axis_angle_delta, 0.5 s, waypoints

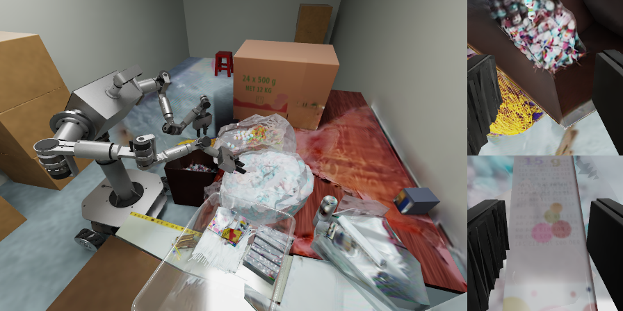R 666 27 163, 71 28 -65, 36 -93 0, 44. L 277 387 91, -15 1 -99, -51 -86 7, 50. Camera 814 -802 968, -18 74 -65, 97 24 1

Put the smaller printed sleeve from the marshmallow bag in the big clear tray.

right position: 0.8 -10.8 12.9; rotation: 0.02 -0.06 -1.00 15.6; gripper: 3.8
left position: 0.0 0.0 0.0; rotation: 0.02 1.00 0.06 0.1; gripper: 5.0
